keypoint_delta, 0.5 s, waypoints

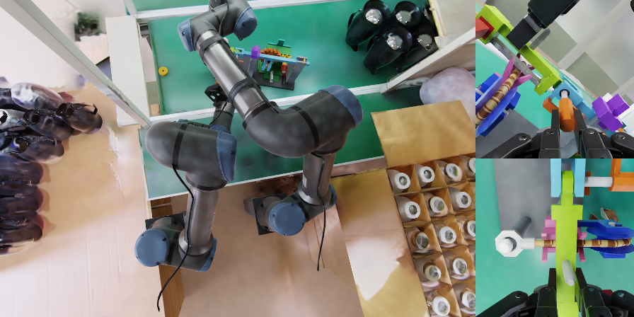R -17 823 589, -6 100 -2, -11 -2 -99, 18. L 60 838 501, 21 10 97, 70 -71 -8, 15. Camera 994, 8 99 15, 100 -8 0

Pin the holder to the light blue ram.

R500500500498500482502501518 L500500504487512501509490499
